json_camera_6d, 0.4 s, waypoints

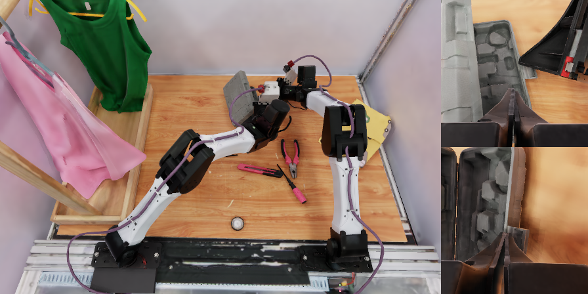R 170 -188 1058, -72 -19 66, 64 18 75, 2. L 146 -148 965, 0 -71 71, 100 0 0, 0. Camera 854, -2 -51 -86
{"right": {"position": [0.170, -0.188, 1.058], "rotation": [0.262, -0.965, 0.006, 0.640, 0.179, 0.747], "gripper": 0.002}, "left": {"position": [0.146, -0.148, 0.965], "rotation": [-0.004, -0.706, -0.708, 1.000, -0.002, -0.004], "gripper": 0.000}}

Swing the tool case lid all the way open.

{"right": {"position": [0.177, -0.180, 1.070], "rotation": [0.260, -0.965, 0.021, 0.670, 0.196, 0.716], "gripper": 0.005}, "left": {"position": [0.083, -0.137, 0.925], "rotation": [-0.068, -0.707, -0.704, 0.966, -0.223, 0.130], "gripper": 0.000}}
